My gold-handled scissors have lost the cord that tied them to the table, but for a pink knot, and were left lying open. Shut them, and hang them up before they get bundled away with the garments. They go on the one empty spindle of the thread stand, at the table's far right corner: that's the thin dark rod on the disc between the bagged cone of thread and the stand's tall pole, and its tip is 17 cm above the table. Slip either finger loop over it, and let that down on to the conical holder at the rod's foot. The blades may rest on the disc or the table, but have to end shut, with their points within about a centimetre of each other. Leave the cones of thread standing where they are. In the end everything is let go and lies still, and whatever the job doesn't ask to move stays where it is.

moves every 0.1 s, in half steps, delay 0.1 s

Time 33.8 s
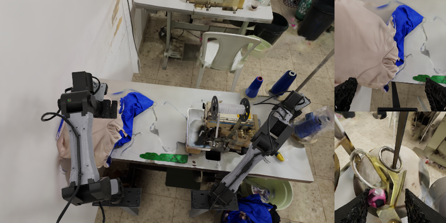C558 R682728392573557537543503410048 L442671355502589545600499497094

R499526490
R499524490
R498524488
R498524488
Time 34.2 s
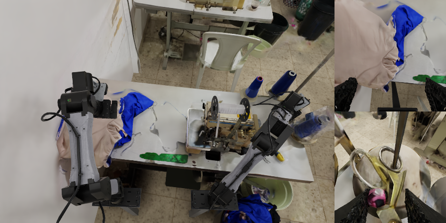C558 R682728392574557537543503410048 L442671355502589545600499497094

R499522490
R500500500500500500500
hold
hold
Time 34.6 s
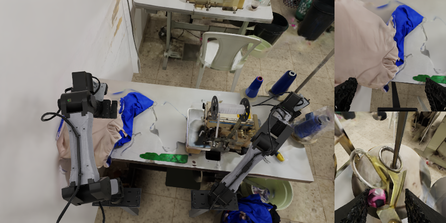C558 R682729392574556537544502410048 L442671355502589545600499497094

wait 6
R497504497504500492500
R494506496508500485500
R496510493510500478500
R495512491510498478500
R494506494504498486500
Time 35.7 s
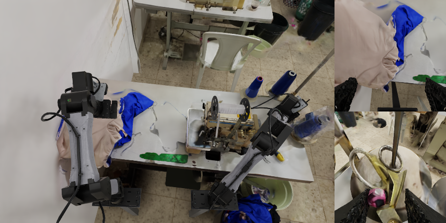C558 R682731391578548539543503410048 L442671355502589545600499497094

R497492497503498491500
R498490501501498496517
R496492501501498496517
R496494499499498498512
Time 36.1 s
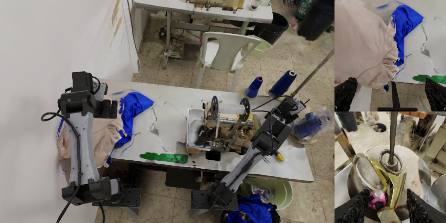C558 R682731391581544540543503410058 L442671355502589545600499497094

R493502498
R492506496494498502500
R492506496
R491490497
